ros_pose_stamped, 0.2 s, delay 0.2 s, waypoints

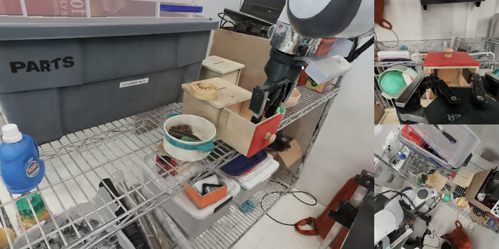R 592 -100 89, 9 1 -100, -2 100 0, 60. Camera 357 382 353, 61 -60 -51, -65 -75 10
pose: {position: {x: 0.5921, y: -0.1002, z: 0.0889}, orientation: {x: -0.008, y: 0.999, z: 0.003, w: 0.044}}
gripper: {position: 0.0596}

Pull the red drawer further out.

pose: {position: {x: 0.5935, y: -0.1007, z: 0.0895}, orientation: {x: -0.009, y: 0.999, z: 0.002, w: 0.042}}
gripper: {position: 0.0602}
